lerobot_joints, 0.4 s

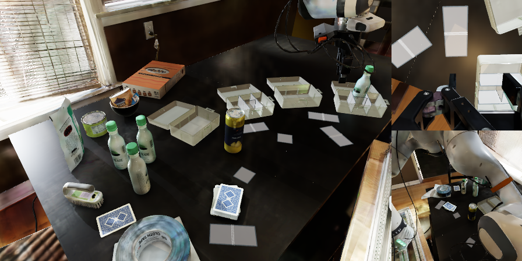R joints 15 54 -72 -126 57 126 71, 271 -453 158, -14 -5 -99, 30 -95 0, 61. Camera 195 495 546, 49 -63 -60, -80 -60 -3
{"j1.pos": 15.2, "j2.pos": 53.7, "j3.pos": -72.2, "j4.pos": -125.7, "j5.pos": 56.6, "j6.pos": 126.1, "j7.pos": 71.5, "grip.pos": 69}

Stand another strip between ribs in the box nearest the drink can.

{"j1.pos": 13.8, "j2.pos": 51.6, "j3.pos": -65.8, "j4.pos": -129.7, "j5.pos": 65.9, "j6.pos": 131.3, "j7.pos": 65.2, "grip.pos": 70}
